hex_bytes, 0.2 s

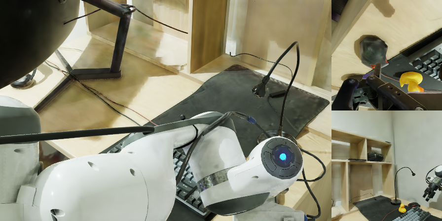R 195 717 692, 3 82 57, -100 2 3, 84. Camera 814, 0 57 82, 100 0 0

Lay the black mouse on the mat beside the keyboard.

79676585681581C813089
